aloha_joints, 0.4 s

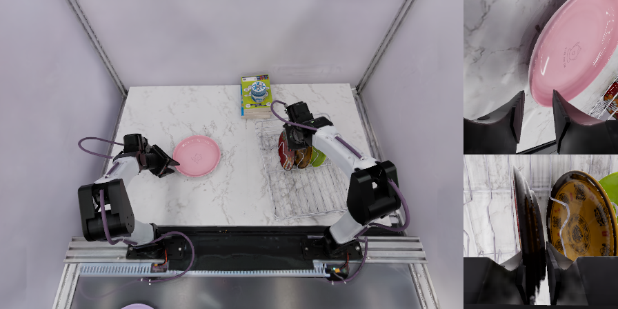R joints 19 94 72 -41 9 10, 352 -194 112, 48 2 -88, 12 -99 4, 14. L joints 11 84 43 -22 25 -39, 303 269 55, 47 -34 -81, 54 -61 58, 33. Camera -159 11 955, 49 3 -87, 0 -100 -3
[0.196, 1.460, 0.749, -0.392, 0.443, -0.680, 0.39, 0.337, 1.636, 1.253, -0.715, 0.157, 0.182, 0.16]

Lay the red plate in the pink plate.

[0.214, 1.253, 0.693, -0.395, 0.714, -0.863, 0.67, 0.314, 1.628, 1.239, -0.717, 0.152, 0.159, 0.00]
